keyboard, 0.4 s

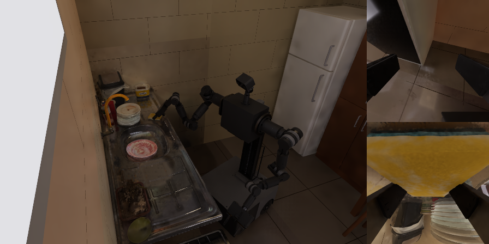R -247 1155 1783, -62 77 17, -26 0 -97, 65. L 304 1462 901, -58 68 -45, -61 0 79, 86. Base. Head -12 30. Camera 1175, 0 56 83, 100 0 0

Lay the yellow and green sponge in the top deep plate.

R> r3 s1 x3
